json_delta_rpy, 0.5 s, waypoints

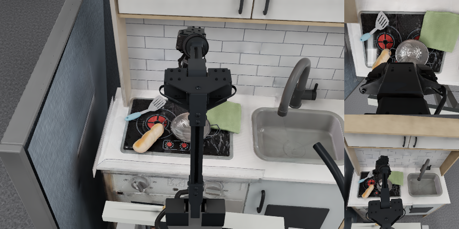R 316 52 205, -3 12 -99, 7 -99 -12, 56. Camera -405 -10 900, 68 9 -73, 12 -99 -1

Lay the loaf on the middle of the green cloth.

{"arm": {"position": {"x": -24.7, "y": 37.3, "z": -30.0}, "rotation": {"roll": -3.1, "pitch": 0.4, "yaw": -15.6}}}
